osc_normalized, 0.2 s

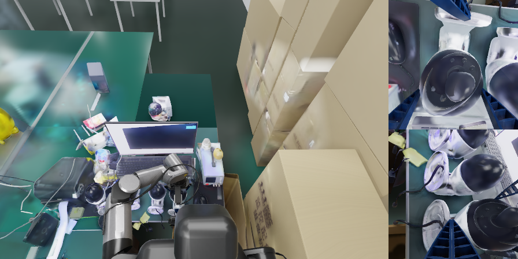R 330 69 106, 57 57 -59, 78 -14 62, 0. L 435 61 145, 0 -1 -100, -8 100 -1, 86. Camera -54 15 1294, 63 -4 -77, -3 -100 3

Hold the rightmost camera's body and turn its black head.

[0.004, 0.001, -0.003, 0.000, 0.000, 0.000, 1.00, -0.002, -0.003, 0.000, 0.007, 0.001, -0.307, -0.98]
